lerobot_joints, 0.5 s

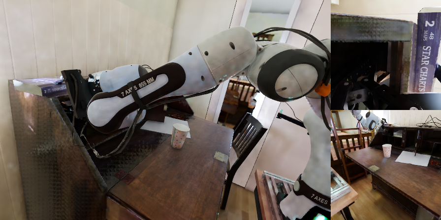R joints 29 52 -16 -80 30 199 79, 894 202 236, 92 7 -38, 38 2 93, 88. Camera 353 587 434, 32 -89 -33, -91 -39 16
{"j1.pos": 29.1, "j2.pos": 51.6, "j3.pos": -16.0, "j4.pos": -79.5, "j5.pos": 30.5, "j6.pos": 198.8, "j7.pos": 78.9, "grip.pos": 100}

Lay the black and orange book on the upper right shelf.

{"j1.pos": 30.1, "j2.pos": 47.5, "j3.pos": -13.8, "j4.pos": -88.9, "j5.pos": 29.9, "j6.pos": 201.6, "j7.pos": 78.4, "grip.pos": 100}
